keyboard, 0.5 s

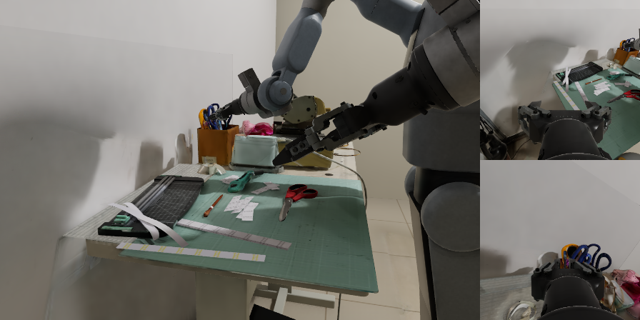R -94 159 1235, -65 31 69, 62 -30 72, 20. L 71 110 460, -65 56 51, 62 0 79, 103. Camera 334, 0 24 97, 100 0 0

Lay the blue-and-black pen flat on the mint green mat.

R> a15 f7 w16 x20
